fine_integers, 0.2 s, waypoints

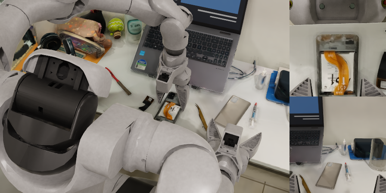R 360 -248 184, 94 3 -35, 2 -100 -1, 119. L 520 -15 35, 5 0 -100, 3 100 0, 76. Camera -361 -288 1009, 64 27 -72, 39 -92 0
35976,-24806,18409,-25677,-236,-17748,11869,51970,-1534,3487,502,30919,-7,7565

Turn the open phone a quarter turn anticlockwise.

35976,-24806,18409,-25677,-236,-17748,11867,51889,-1272,2618,465,30871,-40,7706
